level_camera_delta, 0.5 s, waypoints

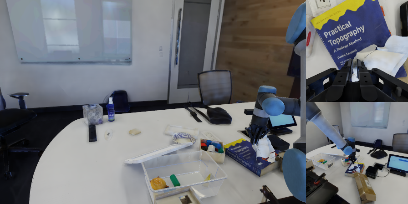R 569 528 888, 0 100 0, 100 0 8, 9. Camera 661, 1 34 94, 100 -4 0

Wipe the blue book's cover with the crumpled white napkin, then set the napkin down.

R514500505500500500491
